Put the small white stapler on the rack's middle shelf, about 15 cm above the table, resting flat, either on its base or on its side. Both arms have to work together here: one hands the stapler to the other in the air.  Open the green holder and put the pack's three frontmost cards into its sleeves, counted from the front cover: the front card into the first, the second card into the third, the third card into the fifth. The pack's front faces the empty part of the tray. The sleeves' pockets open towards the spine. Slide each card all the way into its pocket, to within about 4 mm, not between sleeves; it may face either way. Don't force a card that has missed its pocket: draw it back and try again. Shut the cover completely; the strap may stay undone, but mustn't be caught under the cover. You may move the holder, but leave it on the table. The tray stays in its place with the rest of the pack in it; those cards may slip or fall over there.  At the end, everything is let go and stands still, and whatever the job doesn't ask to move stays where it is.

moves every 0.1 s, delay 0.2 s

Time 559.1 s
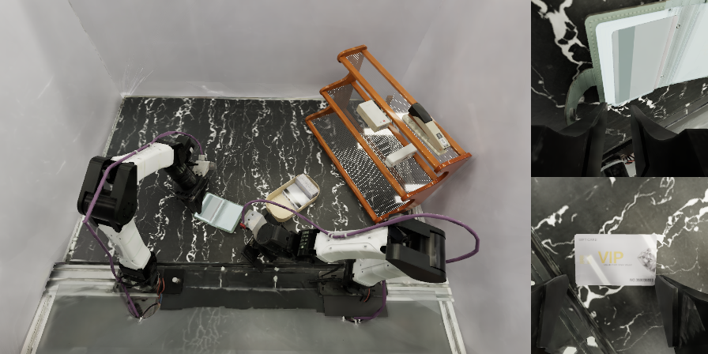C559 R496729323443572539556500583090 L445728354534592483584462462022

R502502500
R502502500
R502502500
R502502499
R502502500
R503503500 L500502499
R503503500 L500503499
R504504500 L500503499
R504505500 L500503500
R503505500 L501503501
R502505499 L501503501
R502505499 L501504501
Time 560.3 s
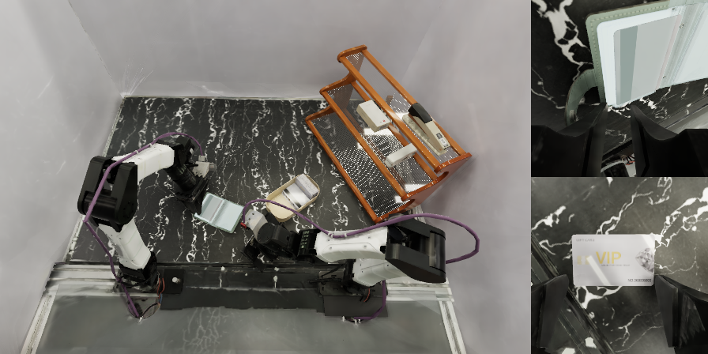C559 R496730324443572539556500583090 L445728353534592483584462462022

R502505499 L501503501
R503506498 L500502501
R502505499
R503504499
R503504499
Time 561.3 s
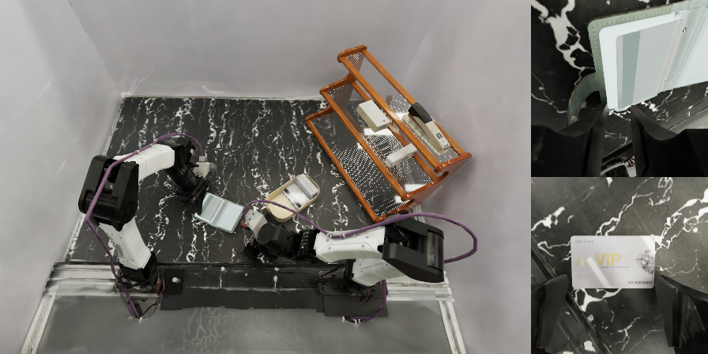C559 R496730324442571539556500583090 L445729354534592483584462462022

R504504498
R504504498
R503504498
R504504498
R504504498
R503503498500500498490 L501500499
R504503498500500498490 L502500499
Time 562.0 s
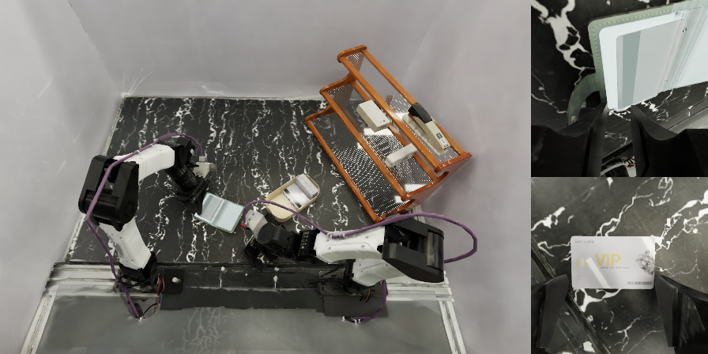C559 R496730324442571539556500583090 L445729354534592483584462462022

R503503499499500498492 L503500499
R504503499 L504500498
R504503499 L505500498
R503503498 L505499498
R503503499499500498506 L505499498
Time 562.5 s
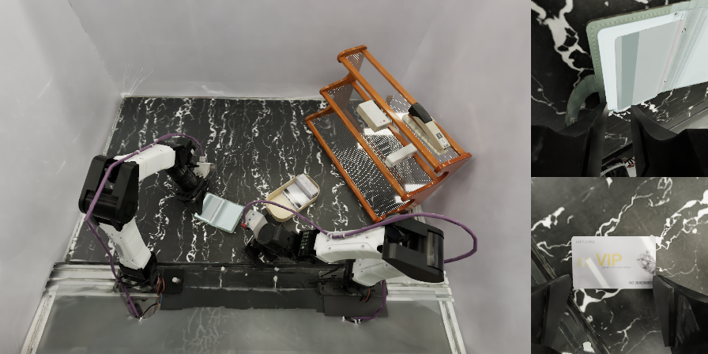C559 R496730324442571540556499583085 L446730353534592483584462461022

R503503499 L505498498499498499500
R504503499 L505497498499498498500
R503503499 L505496498499498497500
R503503499 L506495498498498496500
R503502499 L506494497498498495500
R502502499 L507492497497498494500
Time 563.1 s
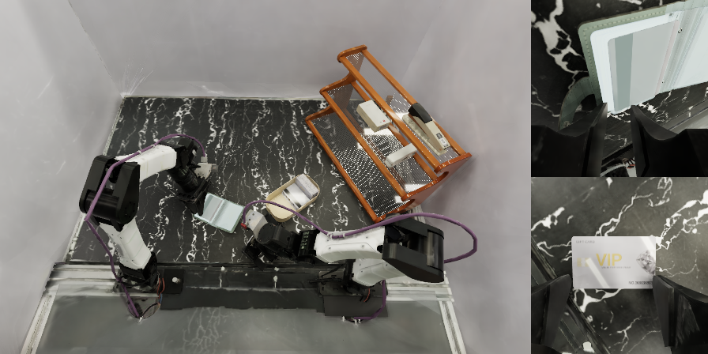C559 R496730324442571540556499583085 L446730353534592482584462461022

R502502500 L507490497496498493500
R502502500 L508489497496498493500
R502502500 L507488498496498492500
R502502499 L506489499497498494500
R502502499 L505490500498499495500
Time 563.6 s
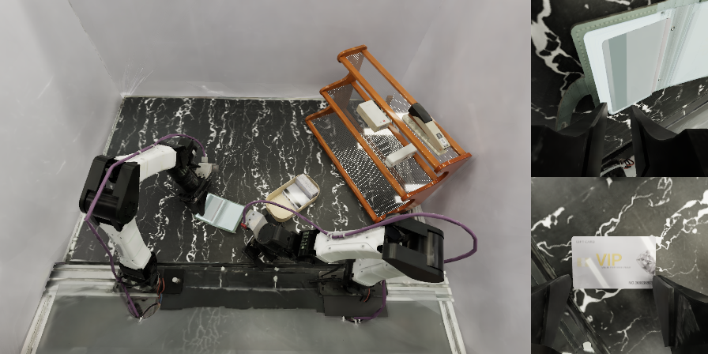C559 R496730324442571540556499583085 L448729352539590480582457462022

R502502499 L504491501499499496500
R502502500 L504492501499499496500
R502502500 L504492502499499497500
R502502500 L503492502499499497500
R502502499 L503493502
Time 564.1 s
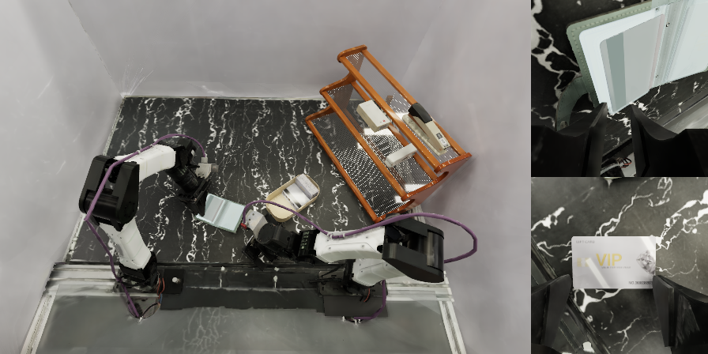C559 R496730324442571540556499583085 L448728352540589480581455463022

R502502499 L502495502
R502502499 L501497501
R502502499
R502502500
R502502500
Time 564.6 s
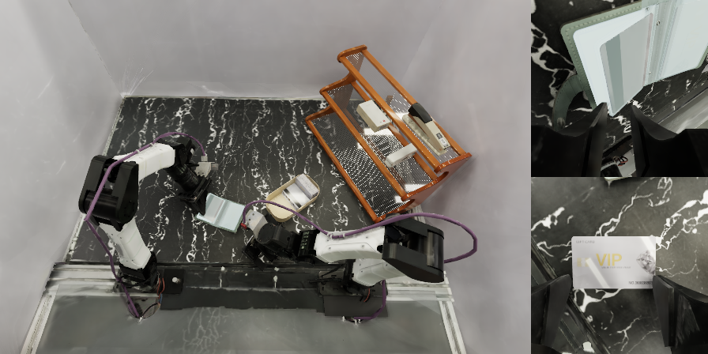C559 R496730324442571540556499583085 L449726352542588479580453464022

R502501500
R502502499
R501501499 L500497501500498499500
R501500500500500500500 L502495500500496498500
R501499500 L503492500500495497500
L504490499499494497500
R500497500501500501500 L506488499499495496500
R500496500 L508485499499496495500
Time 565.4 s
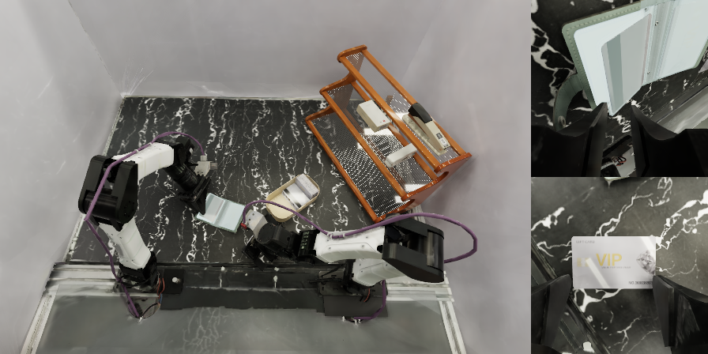C559 R496730324442571540556499583085 L449726352545587479580451467022

R499494500501500502500 L510484499499497496500
R499493501 L512483499500497497500
R498491501501500503500 L514484499500498498500
R496490501501500504500 L516484498
R495490501502500505500 L520486497
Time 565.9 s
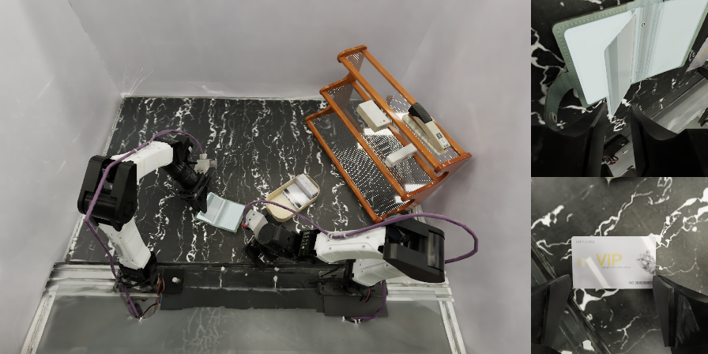C559 R496730324443572539556499583085 L452723352548585479580448470022

R494490502502500505500 L523487496
R494490502502500505500 L524488497
R494491502502500505500 L525489499
R494491502502500505500 L526490500502497499500
R494491502502500505500 L527492500502497499500
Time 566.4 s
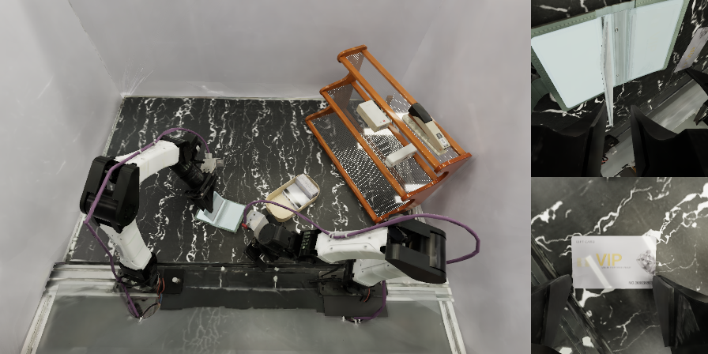C559 R497730324443572539556499583085 L458720351548585477579447469022

R493491503502500505500 L527493500502497499500
R492491503502500505500 L528493503503498498500
R492491503502500504500 L527495504504498498500
R492491503502500504500 L526498504503498498500
R492491503502500504500 L520500503503498498500
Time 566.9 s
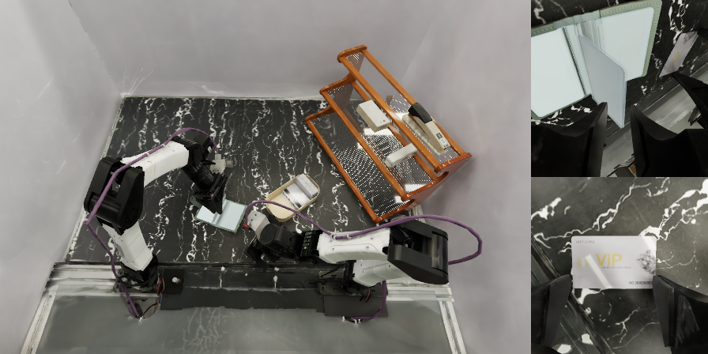C559 R498730324443572539556499583085 L466719349547585477580448470022

R492491503502500504500 L518501504502498499500
R492492503502500504500 L516503504502498499500
R492492503502500504500 L516504503
R492493503501500504500 L513504503
R494494502501500503500 L512506503
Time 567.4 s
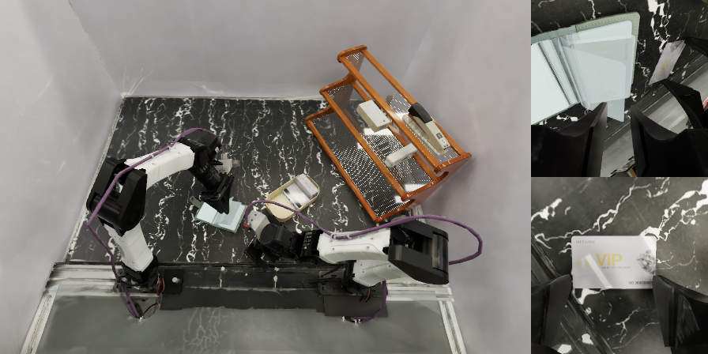C559 R497730324442572539556500583085 L471719349548585478580447470022

R495495502 L512507502
R497496502 L514508502
R497497501 L512507502
R498497501 L509506502
R498497501 L507505502
